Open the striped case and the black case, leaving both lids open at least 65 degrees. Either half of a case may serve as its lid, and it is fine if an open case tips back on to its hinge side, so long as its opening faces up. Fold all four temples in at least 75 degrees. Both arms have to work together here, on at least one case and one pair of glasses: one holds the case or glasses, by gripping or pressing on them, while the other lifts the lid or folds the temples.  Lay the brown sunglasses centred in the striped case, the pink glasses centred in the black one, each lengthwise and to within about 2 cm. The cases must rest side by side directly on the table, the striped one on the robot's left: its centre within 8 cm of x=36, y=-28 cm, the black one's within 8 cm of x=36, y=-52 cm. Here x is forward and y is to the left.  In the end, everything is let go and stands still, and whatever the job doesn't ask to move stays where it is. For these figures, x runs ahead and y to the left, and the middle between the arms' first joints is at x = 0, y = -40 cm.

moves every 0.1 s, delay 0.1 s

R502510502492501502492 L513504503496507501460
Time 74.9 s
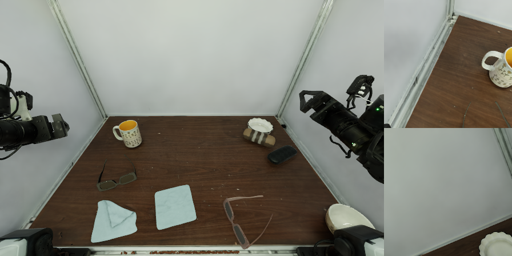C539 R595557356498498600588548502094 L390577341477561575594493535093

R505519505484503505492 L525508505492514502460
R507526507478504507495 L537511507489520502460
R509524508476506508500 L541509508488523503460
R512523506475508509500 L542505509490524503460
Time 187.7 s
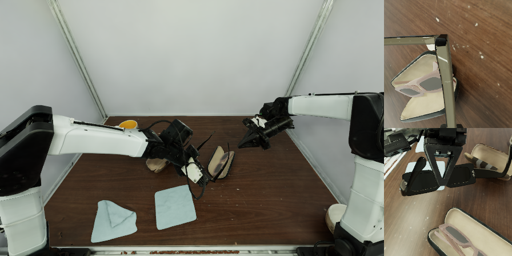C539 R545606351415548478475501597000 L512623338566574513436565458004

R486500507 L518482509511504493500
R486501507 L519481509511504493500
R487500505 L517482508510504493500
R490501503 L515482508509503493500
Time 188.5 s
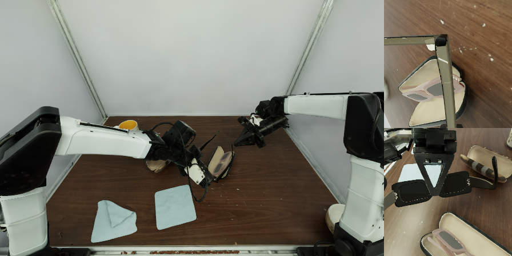C539 R542606353415548478476501597000 L515623339568572515436568464004

R494501500 L509484507506501495500
R496500501 L506488504504501496500
R498499501 L503492502502500498500
L502495501
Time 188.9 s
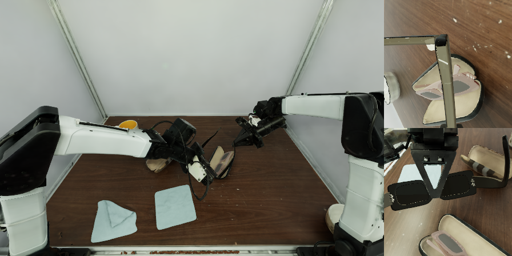C539 R540607353415548477475501597000 L517620341571568517438572468004

L501497500
L500497500
hold
hold
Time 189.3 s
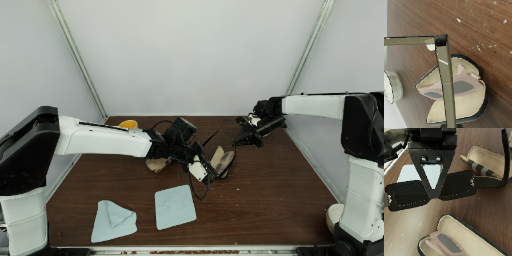C539 R540607354415548478475501597000 L518619341572568518439573469004

hold
R488505506
R475510512
R464515518
R470512515
R472509521
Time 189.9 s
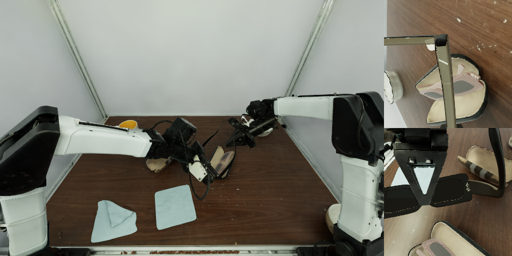C539 R533610356416548476474502596000 L518619341571568518439573469004

R474506527
R476504527
R474503529
R473501529
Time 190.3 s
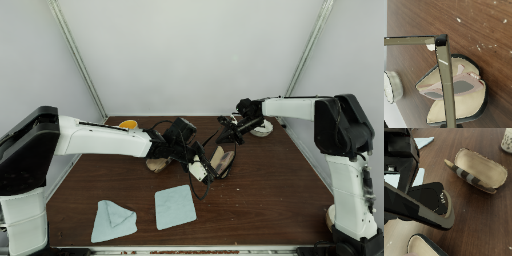C539 R525613363415547477474502597000 L518619341571568518439573469004

R473498532
R473496519
R472495505496501497500
R473493488496501497500
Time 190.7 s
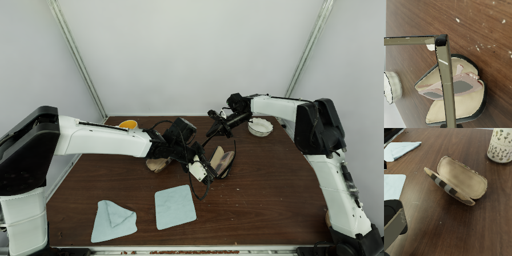C539 R516611373414546478474498597000 L518619341571568517439572468004

R473492480497502497500
R491497472499502497500
R508494467501503498500
R518485472506503499500
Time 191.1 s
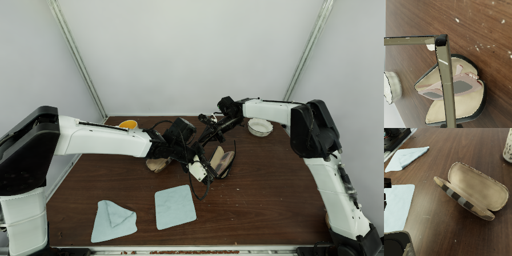C539 R509614364416546472473508596000 L517619341571568517438572468004

R518479477509503501500 L501498500
R517482481509503501500 L501498500
R518491478506502500500
R515500476504502499500
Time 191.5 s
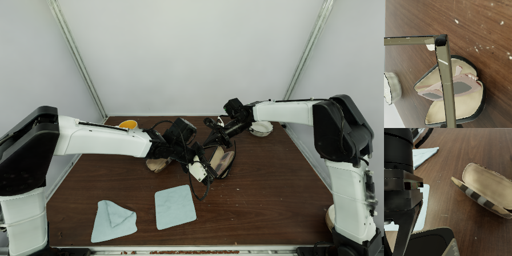C539 R513610355415546474474505596000 L518619341571568517438572468004

R512505476504502499500
R509506480504502499500
R506504483505502499500
R503500488506501500500
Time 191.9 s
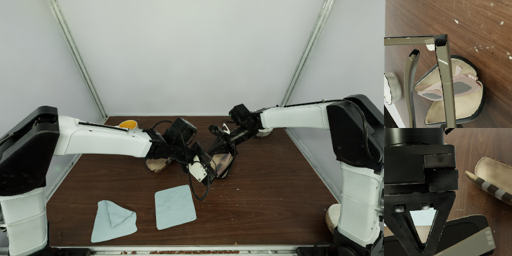C539 R517613347415546474474507596000 L517619341571568517438572468004

R504499491506501499500
R513489497506502499500
R522480501505502499500
R536486498505502499500
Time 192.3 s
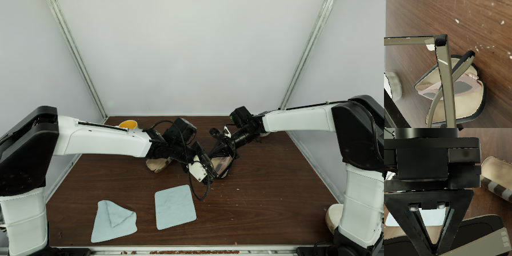C539 R517613344415546474474506596000 L518619341571568517438572468004

R546495495504501499500
R551504493504501499500
R547507478
R541505465
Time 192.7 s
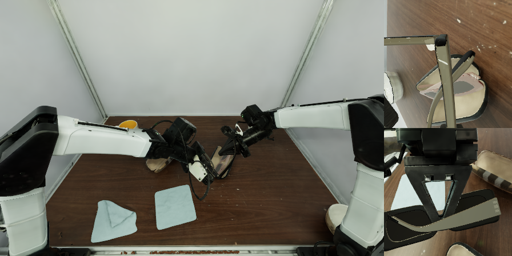C539 R529612345415548478477504597000 L518619341571568518439573469004

R537499457502497501500
R526494468503498502500
R519492467503498502500
R515494461
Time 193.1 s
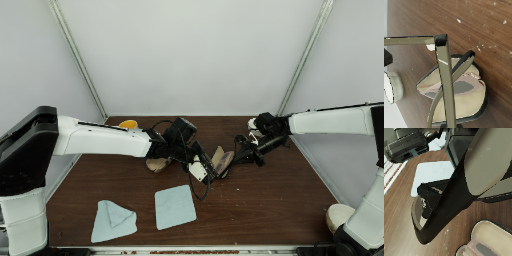C539 R538613336416549477476503597000 L518619341571568518439573469004

R512496464
R501491467
R491489472
R479491474
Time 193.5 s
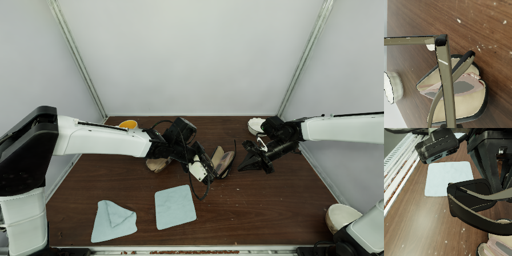C539 R540611327416549477475502597000 L518619341571568518439573469004

R472490482
R473494506
R477500525500504499500
R482504536501505499500
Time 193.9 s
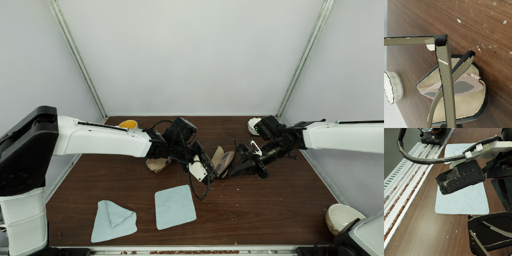C539 R532607321415546474472503596000 L518619341571568518439573469004

R482505539502504499500
R484507533503503499500
R483509530504502499500
R483509529504502499500
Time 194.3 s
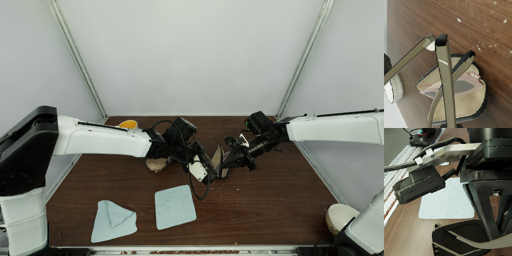C539 R526609330415546474474505596000 L518619341571568518439573469004

R483509528504502499500
R484508525505502498500
R485507522505502498500
R490505515504502498500
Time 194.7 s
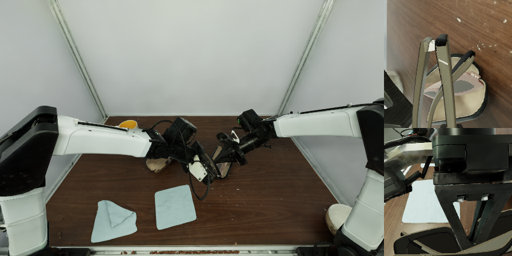C539 R521612337415546475474505596000 L518619341571568518439573469004

R494504511504502498500
R508491513504502498500
R518478517504502498500
R526479520504501498500
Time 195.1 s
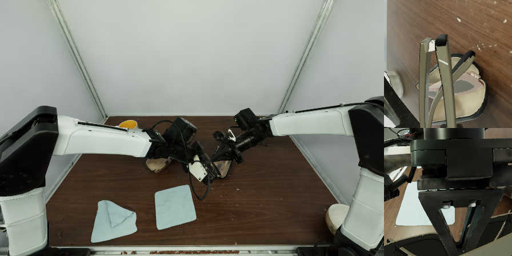C539 R519611340415546475474505596000 L518619341571568518439573469004

R530487518503501498500
R530497511
R524503504
R519503503
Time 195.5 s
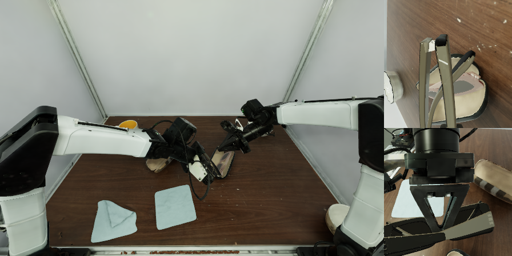C539 R526606346415548478476501597000 L518619341571568518439573469004

R515500503
R514498504
R513498504
R513498504
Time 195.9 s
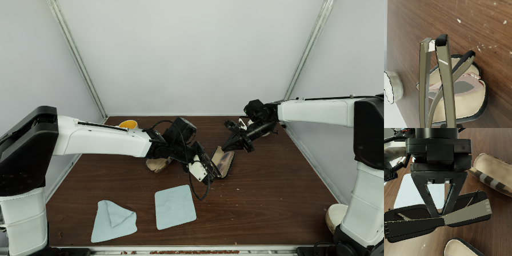C539 R530606347416549478475502597000 L518619341571568518439573469004

R513498504
R510498502
R507498501
R505499500
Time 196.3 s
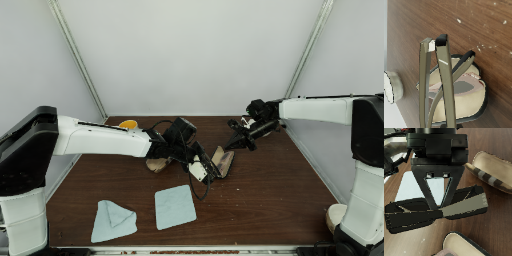C539 R532606348416549477475502597000 L518619341571568518439573469004

R504498500
R504498501
R504498501
R503499501
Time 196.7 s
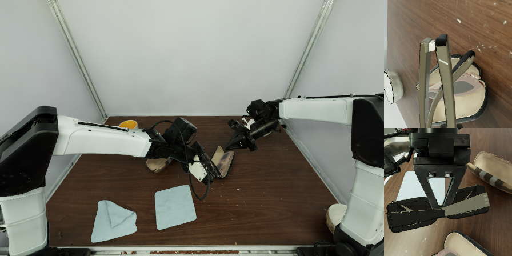C539 R533606348416549477474502597000 L518619341571568518439573469004

R502499501
hold
hold
hold
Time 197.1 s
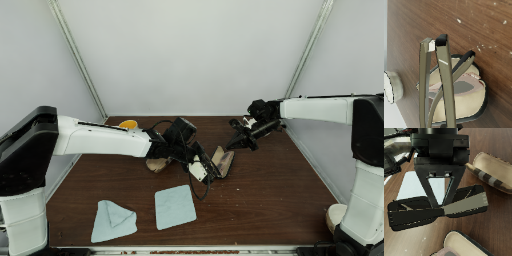C539 R533606348415548477475501597000 L518619341571568518439573469004

L486496505496497503500
L473491510491494506500
L467488511488493507500
L459481516487491508500
L458476516487490508500
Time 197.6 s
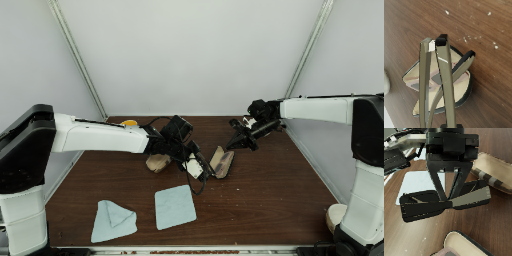C539 R533606348415548477475501597000 L511620343567573516437566460004

L461479510487491508500
L459485508486491509500
L455491507484490511500
L457494506485491511500
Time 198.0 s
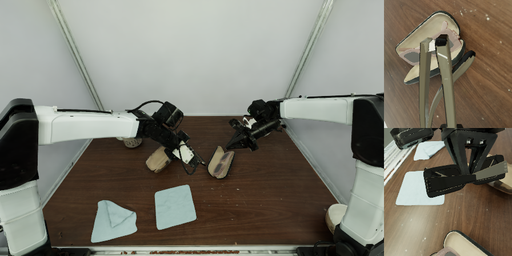C539 R533606348415548477475501597000 L501615349560579514437557447004

L469494502476475505500
L482496496467459500500
L492498492458446495500
L496496494455437493500
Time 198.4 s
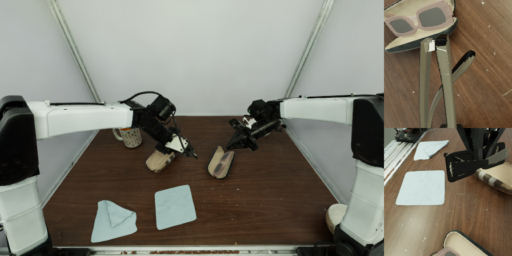C539 R533606348415548477475501597000 L492614352553584511452541422004

L498494496454433492500
L499494496453431492500
L499493497453430492500
L499493498453430492500
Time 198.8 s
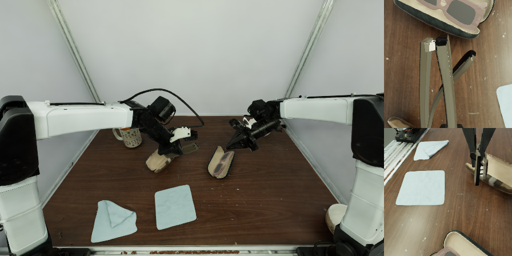C539 R533606348415548477475501597000 L491615351552585510512504401004

L486494504462444497500
L472496509471459503500
L466498511480474506500
L458505514483480510500
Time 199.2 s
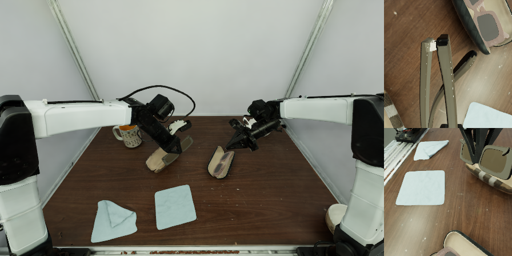C539 R533606348415548477475501597000 L488613352551586508558473423004

L457513511485484512500
L460517507485487513500
L469517503488491511500
L472516502490493511500
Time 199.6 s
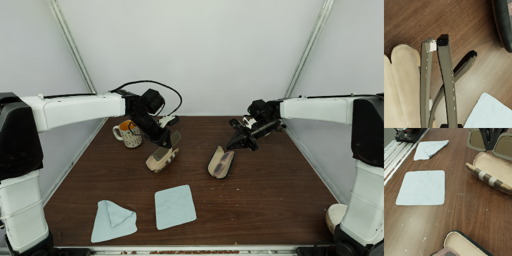C539 R533606348415548477475501597000 L478613357544589506572468438004

L475515503492494510500
L476514504493494510500
L477514505494494510500
L479514504494495509500
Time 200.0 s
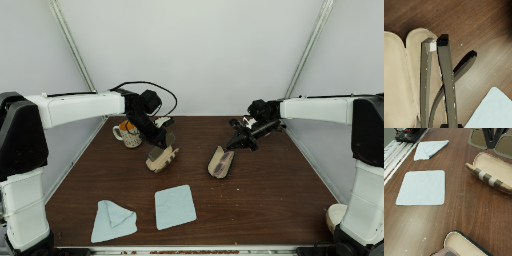C539 R533606348415548477475501597000 L473615358540592503577469444004

L481512504495496509500
L482511503495496508500
L482511503495496508500
L482511503495496508500
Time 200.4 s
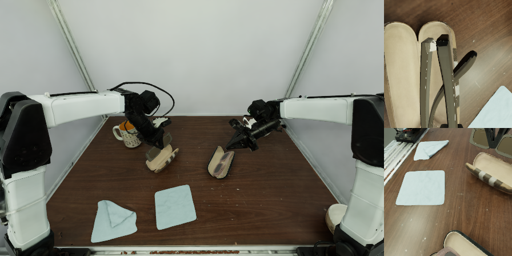C539 R533606348415548477475501597000 L470616359536593502580470448004

L484511503496497507500
L487510501497498507500
L489509500497499506500
L491508499497499506500
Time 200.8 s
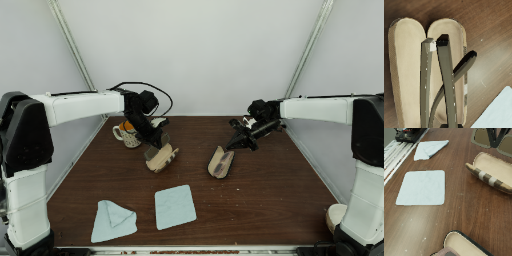C539 R533606348415548477475501597000 L468617360535594501582471450004

L491508499497500505500
L491508499497500505500
L492507499497500505500
L494504500498500503500
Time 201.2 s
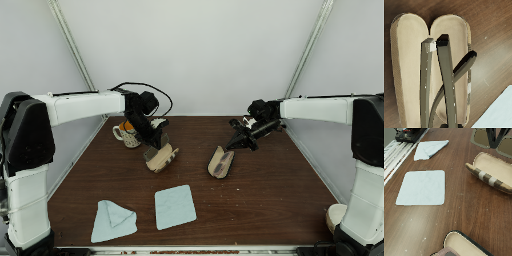C539 R533606348415548477475501597000 L467618360532595500583472451004

L497501500
hold
hold
hold
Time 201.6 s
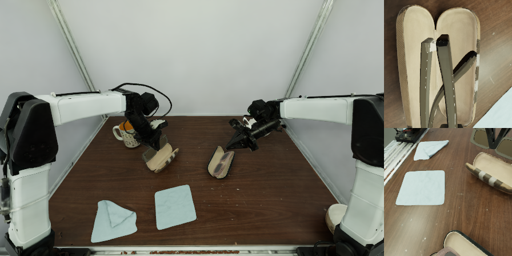C539 R533606348415548477475501597000 L465619360530595498584473452004

hold
L507511507
L512522513501500500500
L516530518
L515527516501499499500
L511522512
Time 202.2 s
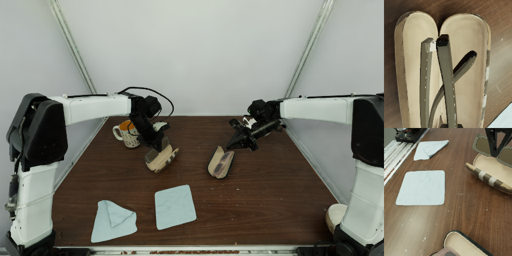C539 R533606348415548477475501597000 L467626362529596497584473453004

L509516508503499498500
L508515506504499498500
L506515502
L504520497
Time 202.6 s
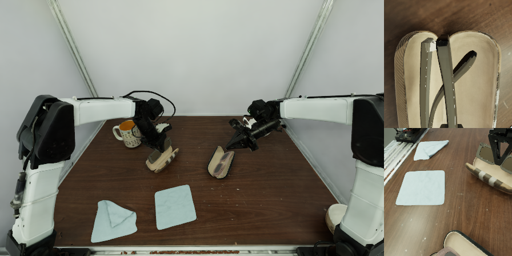C539 R533606348415548477475501597000 L468629366530595500584473452004

L503520496
L502521495
L503521495
L502521495
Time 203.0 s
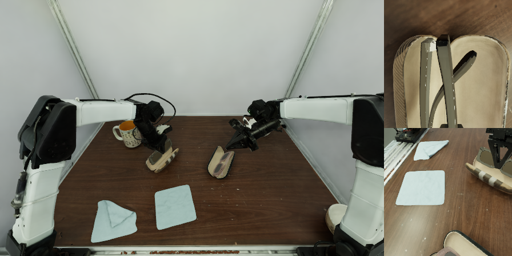C539 R533606348415548477475501597000 L468632366530595501584474452004

L503521495
L502518494
L502515494
L502512494
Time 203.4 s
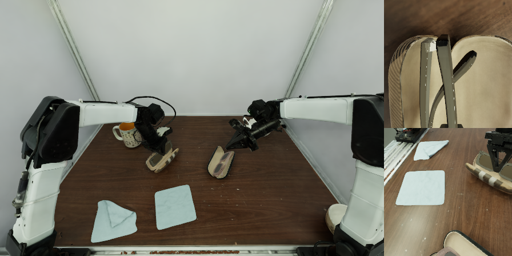C539 R533606348415548477475501597000 L468635366530595501584474452004

L502511494498499500514
L502511494498499501511
L502509494498499501508
L502506496
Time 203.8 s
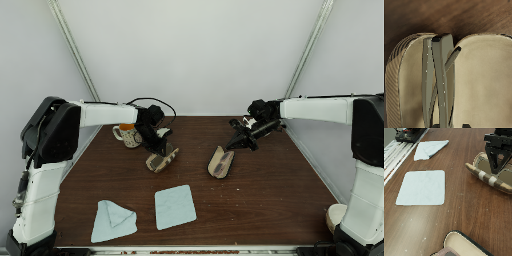C539 R533606348415548477475501597000 L468636366530595500584474452015

L502504497
hold
hold
hold
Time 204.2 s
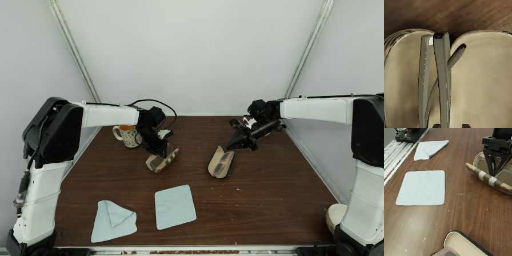C539 R533606348415548477475501597000 L469638365530595500584474453015

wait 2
L497489501
L494479502
L493465503
L493451506
L489436507502501498515
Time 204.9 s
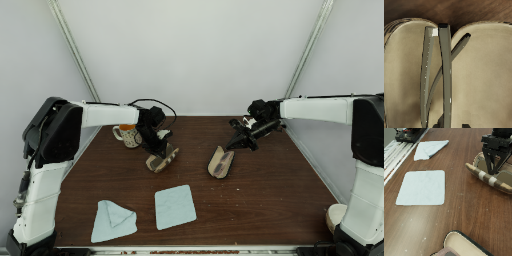C539 R533606348415548477475501597000 L469636364529596498585474454015

L482427505502500498515
L481440501502501499510
L486452498502501498500
L492466496502503498500
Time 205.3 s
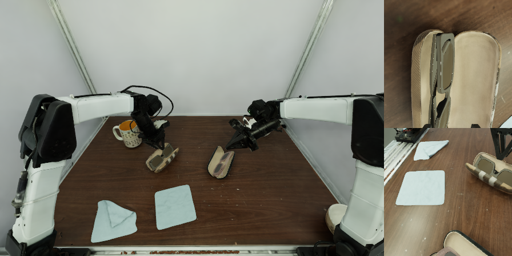C539 R533606348415548477475501597000 L466624367528596498586474455029

L496474497502503498500
L497475500504503497500
L499474502505502497500
L499476503505502497500
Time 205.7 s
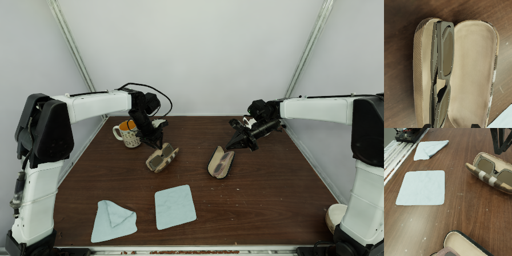C539 R533606348415548477475501597000 L464622365527596496585474455029

L500480504504501497500
L500489503502500498500
hold
L500505498
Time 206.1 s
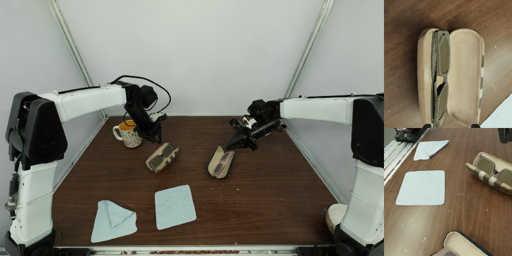C539 R533606348415548477475501597000 L464615366530595501584474453029

L501505498
L501505499
L501505499
L500505499
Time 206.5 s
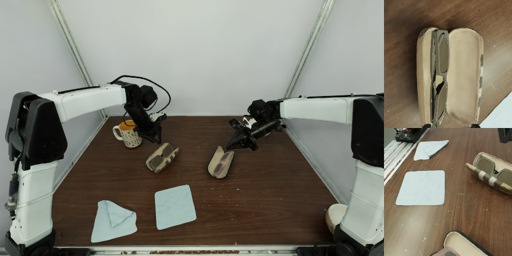C539 R533606348415548477475501597000 L464615366530595500584474453029

L500505499
L500505499
L500505499
L500505499
L500504499
L500504499
L500504499
L500504499
L500504499
L500504499
L500503500
L501503500
L501502501
hold
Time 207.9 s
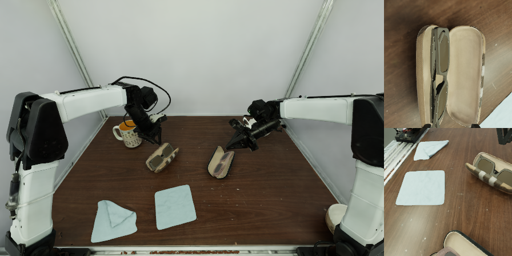C539 R533606348415548477475501597000 L464616366530595499584473453029

done
